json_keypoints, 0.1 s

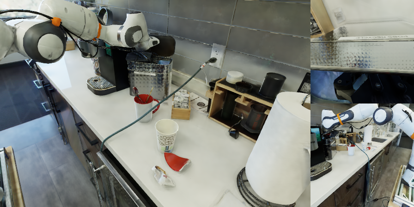R 824 198 116, 26 -1 -97, -52 84 -14, 23. Camera 233 -585 548, 53 65 -54, 78 -62 2
{"arm": {"points": [792.8, 199.0, 232.1, 834.6, 179.8, 119.2, 812.4, 216.1, 113.0]}}

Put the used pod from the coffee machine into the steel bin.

{"arm": {"points": [773.9, 207.1, 283.7, 824.0, 182.1, 175.4, 802.7, 218.2, 165.8]}}
